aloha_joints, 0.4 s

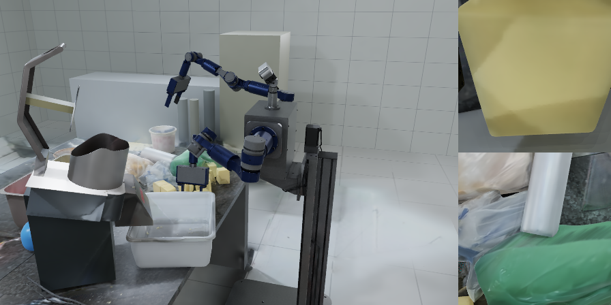R joints 8 77 123 -14 -31 84 -11, 743 -487 443, 42 -7 -90, -17 -99 0, 86. L joints -7 127 46 -38 -130 79 24, 441 6 80, 0 23 -97, -100 -4 -1, 81. Torso joints 681. Base. Head 13 37. Camera -233 1670 985, 26 -90 -34, -96 -28 0
[-0.130, 2.212, 0.798, -0.661, -2.274, 1.382, 0.413, 0.94, 0.141, 1.338, 2.141, -0.242, -0.544, 1.470, -0.197, 1.00, 0.681, 0.000, 0.000, 0.000, 0.225, 0.645]

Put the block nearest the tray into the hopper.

[-0.109, 2.205, 0.813, -0.675, -2.266, 1.358, 0.408, 0.85, 0.141, 1.338, 2.141, -0.242, -0.544, 1.470, -0.197, 1.00, 0.681, 0.000, 0.000, 0.000, 0.224, 0.643]
